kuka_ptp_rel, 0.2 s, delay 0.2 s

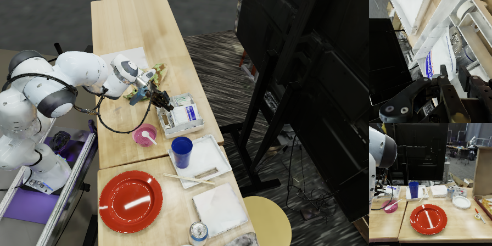R joints -8 26 62 -127 -93 112 39, 488 368 78, 76 -23 -60, -58 18 -80, 23. Camera 691 -419 1035, -10 59 -80, 99 16 0

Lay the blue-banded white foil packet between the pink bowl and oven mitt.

GRIP(24.1)
